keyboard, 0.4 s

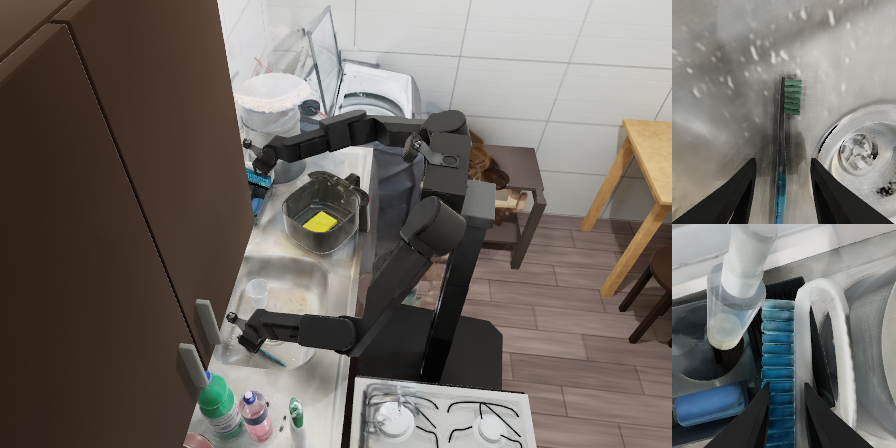R -288 1220 1425, -46 86 22, 42 0 91, 25. L -269 1450 836, -21 97 12, 48 0 87, 42. Base. Camera 1470, 0 73 69, 100 0 0

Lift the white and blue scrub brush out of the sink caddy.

R> d27 r22 s23 i1 e1 j3 x25
